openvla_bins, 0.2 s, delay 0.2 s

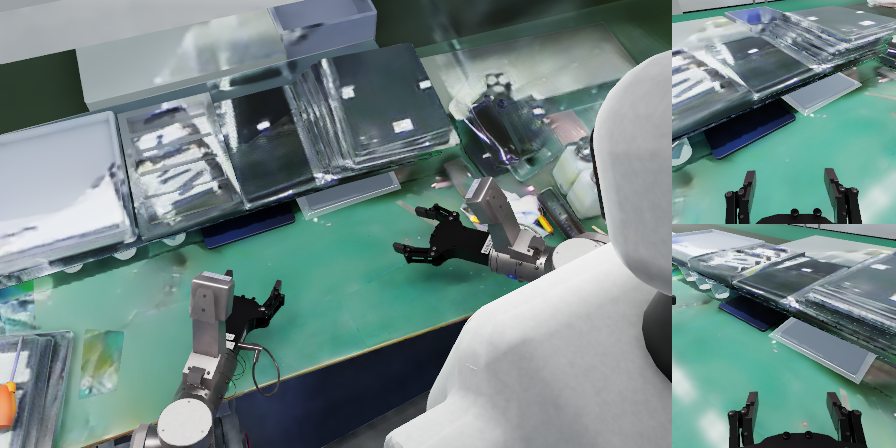R 122 10 903, -80 -21 56, 51 -74 45, 69. L -126 90 852, 21 -61 76, 97 19 -12, 69. Camera 846, 0 -52 -85

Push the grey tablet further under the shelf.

128 128 128 128 128 128 254 128 128 128 128 128 128 255
